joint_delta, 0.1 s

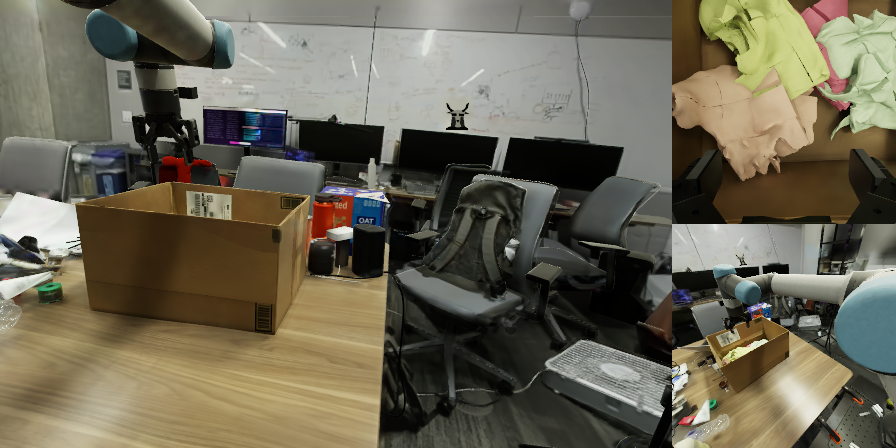R joints -184 -51 52 -102 -92 10, 811 62 370, 19 -5 -98, -26 -97 0, 77. Camera -26 -200 456, 95 -16 -26, -14 -99 7

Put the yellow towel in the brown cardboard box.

R499497502499500501501
